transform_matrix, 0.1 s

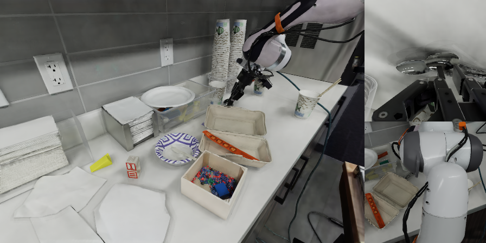R 612 -305 36, 36 16 -92, -42 91 0, 19. Camera 376 502 430, 46 -71 -54, -84 -55 0
matrix: -0.834 -0.418 0.361 0.612 -0.385 0.909 0.163 -0.305 -0.396 -0.003 -0.918 0.036; gripper: 0.019

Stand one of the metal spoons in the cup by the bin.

matrix: -0.845 -0.403 0.352 0.613 -0.372 0.915 0.156 -0.306 -0.385 0.000 -0.923 0.025; gripper: 0.000
